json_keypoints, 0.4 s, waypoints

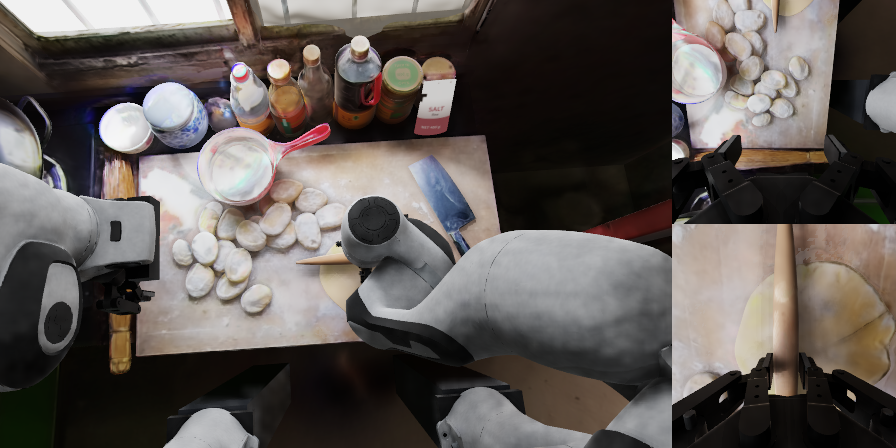R 350 -59 50, -1 -2 -100, -100 -1 1, 26. L 327 272 320, -1 -2 -100, -100 -2 1, 85. Camera 232 5 908, 22 -1 -98, -7 -100 0
{"right": {"points": [350.8, -56.6, 170.5, 373.1, -58.4, 50.3, 326.9, -58.8, 50.6]}, "left": {"points": [328.0, 274.9, 439.7, 274.1, 270.8, 320.4, 379.0, 273.2, 319.1]}}

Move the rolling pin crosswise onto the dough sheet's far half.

{"right": {"points": [353.1, -53.4, 167.4, 384.7, -55.1, 47.3, 320.5, -55.7, 47.5]}}
